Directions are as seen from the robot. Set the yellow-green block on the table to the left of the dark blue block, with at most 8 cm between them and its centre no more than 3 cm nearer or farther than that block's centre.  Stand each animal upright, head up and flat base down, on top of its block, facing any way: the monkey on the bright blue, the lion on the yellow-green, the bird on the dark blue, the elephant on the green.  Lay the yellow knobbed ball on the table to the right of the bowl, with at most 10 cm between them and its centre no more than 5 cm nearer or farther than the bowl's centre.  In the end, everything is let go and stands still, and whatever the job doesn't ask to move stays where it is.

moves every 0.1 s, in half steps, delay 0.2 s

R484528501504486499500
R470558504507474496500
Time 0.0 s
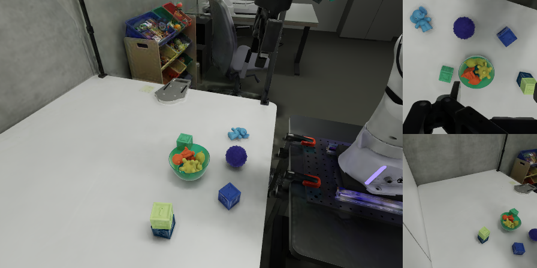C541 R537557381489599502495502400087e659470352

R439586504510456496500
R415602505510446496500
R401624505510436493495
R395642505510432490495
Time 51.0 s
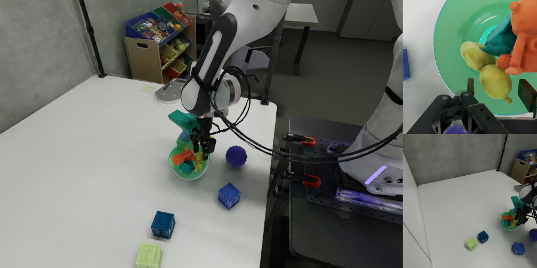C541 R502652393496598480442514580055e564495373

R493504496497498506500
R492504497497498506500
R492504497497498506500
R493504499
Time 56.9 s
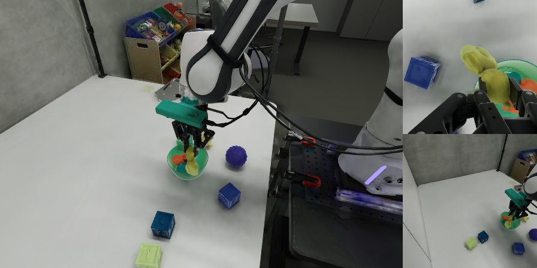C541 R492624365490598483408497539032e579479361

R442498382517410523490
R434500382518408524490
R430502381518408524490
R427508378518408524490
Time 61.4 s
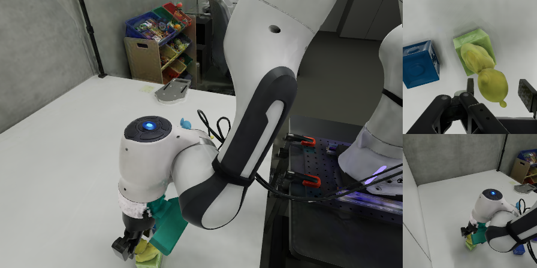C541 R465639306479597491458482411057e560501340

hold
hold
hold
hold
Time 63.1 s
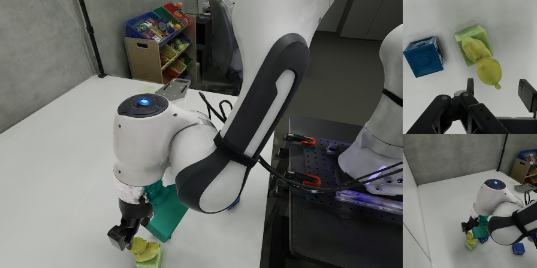C541 R466629308480598490457482412057e564495343

R543498620493518496507
R550506642493522496510
R555510654493524496500
R565514659492526491508
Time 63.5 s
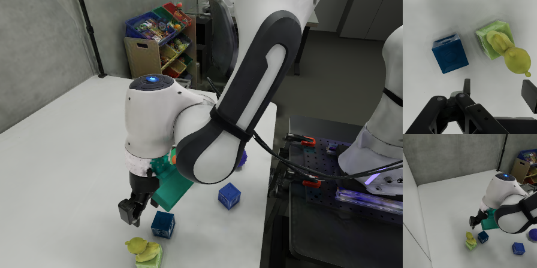C541 R470629325484598488448482417065e566491352

R574518657493526487500
R577526654492526486509
R580532649492526483500
R565522650492526486508
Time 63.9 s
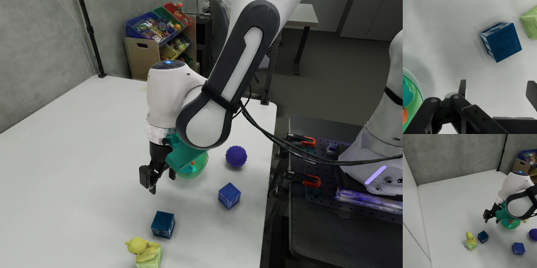C541 R478634350489598486436482425074e567490364

R548514653493526490500
R536510639494524491507
R535512626494522491500
R528514596496518490500
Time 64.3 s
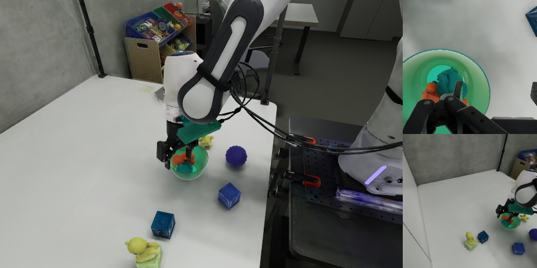C541 R486638374493598483425484435083e569490374

R521514578497514492500
R511508545501510496500
R503502523503506500500
R501500507
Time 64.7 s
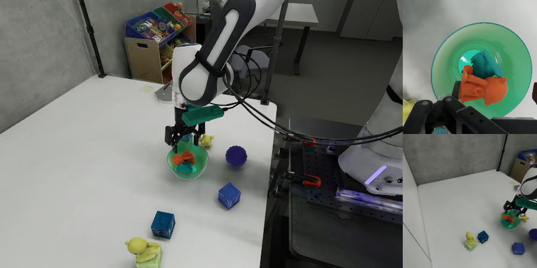C541 R489639387495598481420485441085e570490380

R501498504
R501498504
R501498504
R501498504
R501498504
R501498504
R501498504
R501498504
hold
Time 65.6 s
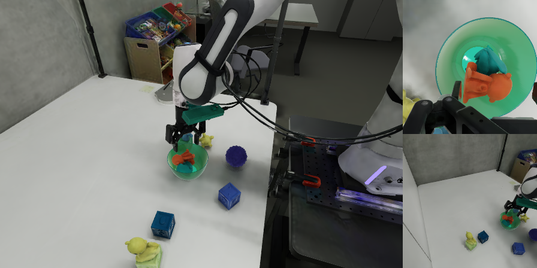C541 R489639388495598481420485442085e570491381

hold
hold
hold
R504498499
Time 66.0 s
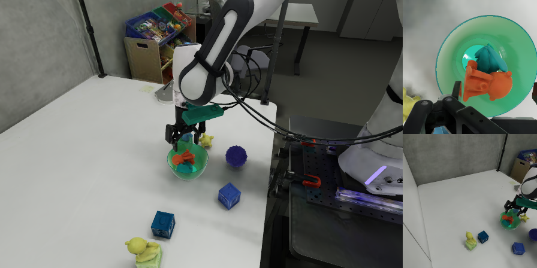C541 R489639389495598482420485442085e570491380

R504498499
hold
hold
hold
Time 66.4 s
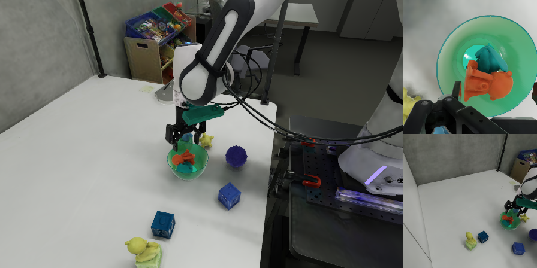C541 R490639389495598483419485443085e570490380

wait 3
R492522500
R484542499503502503500
R483564494
R483582491
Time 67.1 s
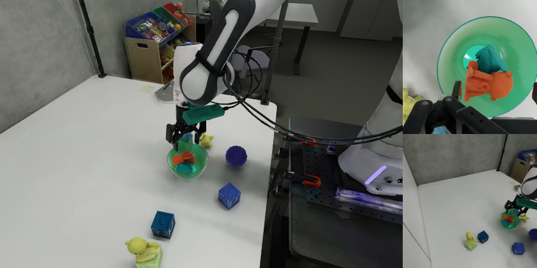C541 R489639389494598483419485443085e569491380

R487588490
R483584491
R480572497500498500500
R479560499
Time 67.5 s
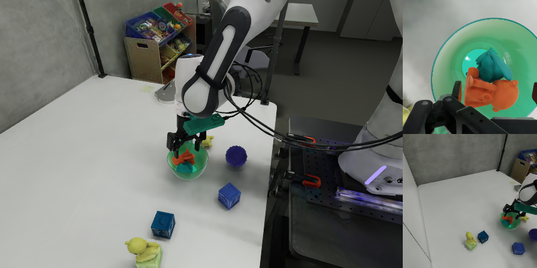C541 R490649386493599484419486443085e566496380

R477546500
R479538501
R487528501499498499500
R496522501
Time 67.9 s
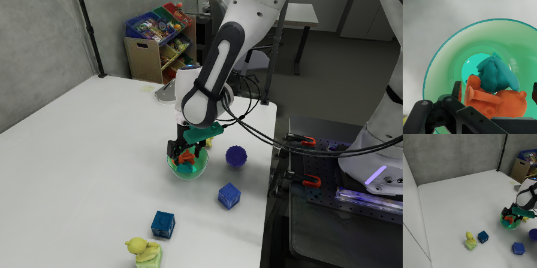C541 R489654386494599484419486443085e562500381

R496518501
R496516501
R496516501
R496516501
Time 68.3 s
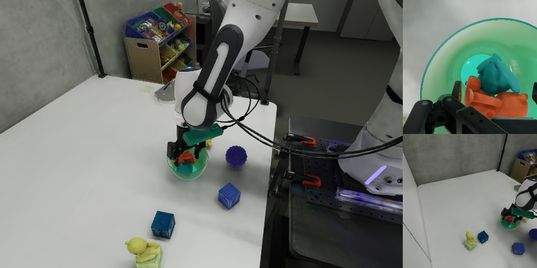C541 R489655385494599484419486443085e562501381

R496516501
R496516501
R496514501
R493512501
R492508503
R494504503499498499460
R497500503499498499460
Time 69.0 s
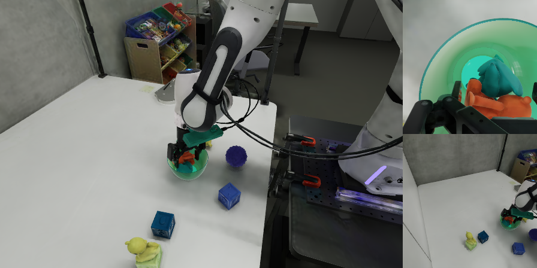C541 R489657385494599484419486443085e561502381

R500498500499498499460
R504496499499498499460
R506498497497498497460
R506498497497498497460
